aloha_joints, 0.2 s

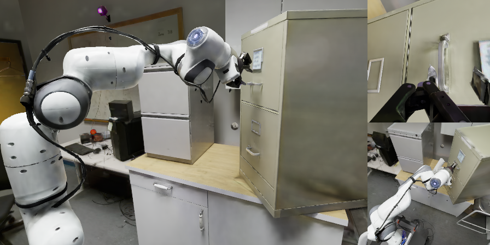R joints -12 0 -14 -93 36 155 66, 675 -316 568, 91 -16 -38, 31 -35 89, 52. Camera -169 -558 590, 81 54 -23, 55 -83 -5
[-0.217, -0.007, -0.243, -1.623, 0.629, 2.697, 1.157, 0.60]

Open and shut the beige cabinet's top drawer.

[-0.217, -0.019, -0.243, -1.639, 0.632, 2.691, 1.151, 0.60]
